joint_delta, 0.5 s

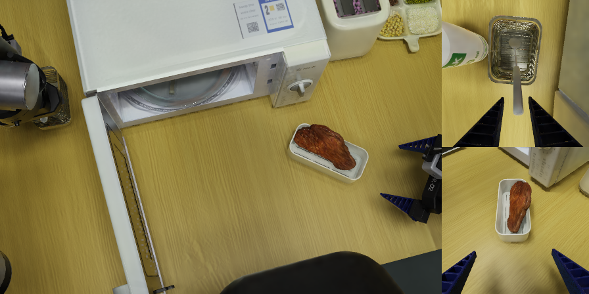R joints 20 -84 19 -99 21 -32 -25, 276 -345 98, 50 61 -62, 78 -63 0, 102. L joints -78 47 -67 -48 81 70 68, 547 280 138, 22 1 -98, 3 -100 -1, 35. Camera 144 34 1124, 25 -7 -97, -25 -97 0

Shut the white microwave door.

R500500500500500500500501 L521641546236489537422493
